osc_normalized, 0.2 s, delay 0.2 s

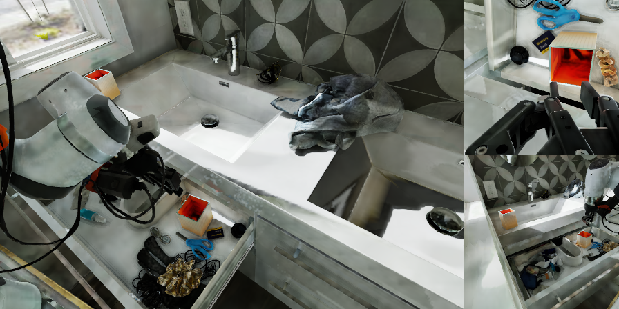R 377 -161 -61, 20 -34 -92, 3 94 -34, 26. Camera 111 -489 444, 62 35 -71, 44 -89 -5

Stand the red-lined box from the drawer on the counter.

[0.005, 0.017, -0.064, 0.012, -0.017, 0.018, 0.37]
